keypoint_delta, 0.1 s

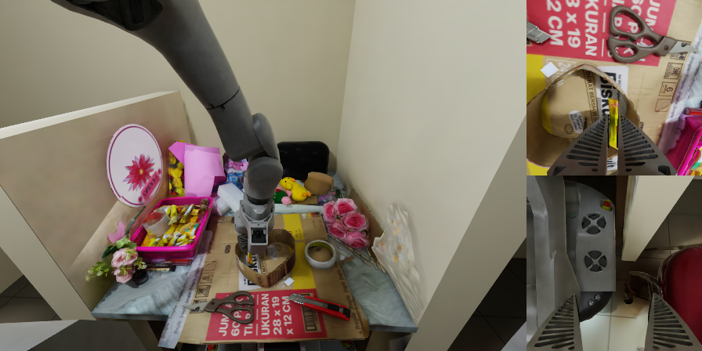R 291 733 53, -1 94 34, 100 0 2, 119. L -63 492 464, -17 95 25, -98 -14 -11, 14. Base. Camera 567, -2 46 89, 100 5 0

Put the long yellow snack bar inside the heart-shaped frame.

R500500500 L500516499504500500495499499 B500500500
